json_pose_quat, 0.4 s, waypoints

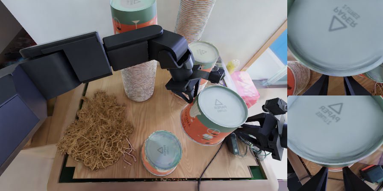R 334 -245 247, 43 56 -71, 78 -63 -1, 25. L 428 -130 253, -36 -47 -80, -79 61 0, 25. Base. Camera 220 24 609, 52 0 -85, 0 -100 0
{"right": {"position": [0.334, -0.245, 0.247], "rotation": [0.171, -0.834, -0.397, -0.342], "gripper": 0.025}, "left": {"position": [0.428, -0.130, 0.253], "rotation": [0.280, 0.420, -0.852, 0.140], "gripper": 0.025}, "base": [0.000, 0.000, 0.000]}

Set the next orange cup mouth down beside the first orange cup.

{"right": {"position": [0.321, -0.253, 0.203]}, "left": {"position": [0.421, -0.143, 0.205], "rotation": [0.268, 0.398, -0.867, 0.130]}, "base": [0.000, 0.000, 0.001]}
